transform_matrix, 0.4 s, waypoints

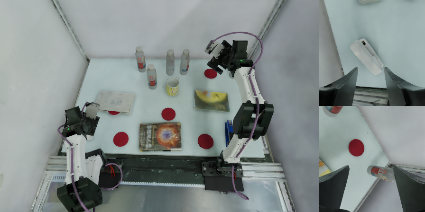R 523 -303 256, 80 29 -53, 60 -53 60, 87. L 179 399 101, 57 19 -80, -17 -93 -34, 51. Camera -175 -24 950, 50 5 -86, 4 -100 -3
right matrix: 0.111 0.595 0.796 0.523 0.798 -0.530 0.285 -0.303 0.592 0.603 -0.534 0.256; gripper: 0.087
left matrix: 0.802 -0.166 0.574 0.179 -0.327 -0.926 0.189 0.399 0.500 -0.340 -0.797 0.101; gripper: 0.051

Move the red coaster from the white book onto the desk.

left matrix: 0.552 -0.486 0.677 0.195 -0.759 -0.629 0.168 0.362 0.345 -0.607 -0.716 0.084; gripper: 0.044
